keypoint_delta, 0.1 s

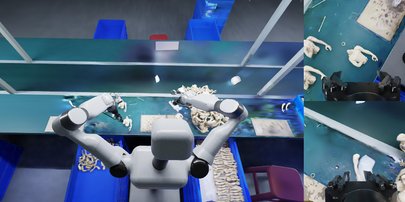R 211 1232 736, -20 91 37, 88 0 48, 33. L -244 1190 572, 17 98 6, 51 -4 -86, 87. Camera 1332, 1 85 52, 100 -1 0

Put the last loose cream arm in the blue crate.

R500501503496500499504500503 L500500500502500496498500504
